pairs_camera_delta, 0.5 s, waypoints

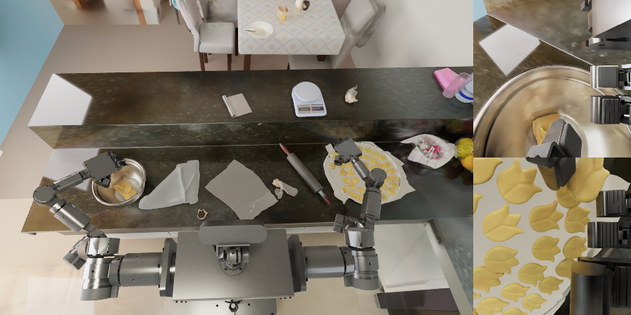R 583 -18 1418, 19 35 92, -15 93 -33, 27, tips -59 -71 133, -66 -109 132, -37 -114 121, -6 -90 63. L -590 67 1182, -38 39 84, 36 -77 52, 23, tips -57 92 119, -58 117 115, -35 143 124, -11 105 33. Camera 1257, 2 -51 -86

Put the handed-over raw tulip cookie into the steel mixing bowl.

R: position x=-161 y=-11 z=-95 rotation rx=-0.5 ry=-12.3 rz=-4.6 grip=-1 index index_x=+0 index_y=+0 index_z=+0 middle middle_x=+0 middle_y=+0 middle_z=+0 ring ring_x=+0 ring_y=+0 ring_z=+0 | L: position x=+187 y=-28 z=-12 rotation rx=+11.0 ry=+12.5 rz=+9.0 grip=+1 thumb thumb_x=+0 thumb_y=+1 thumb_z=-1 index index_x=+0 index_y=+0 index_z=+0 middle middle_x=+0 middle_y=-1 middle_z=+0 ring ring_x=+0 ring_y=+0 ring_z=+0
